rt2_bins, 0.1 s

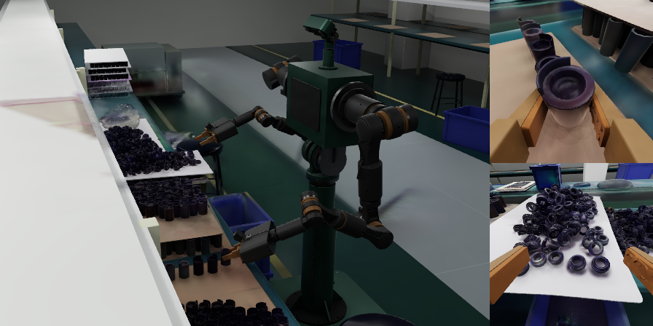R 352 -424 86, 93 1 -36, 0 -100 -3, 72. L 498 366 -10, 78 -42 -46, -47 -88 -1, 26. Camera 949 1737 802, -32 -88 -34, -94 35 0

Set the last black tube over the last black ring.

0 128 128 128 128 128 128 0 128 128 125 128 128 128 255
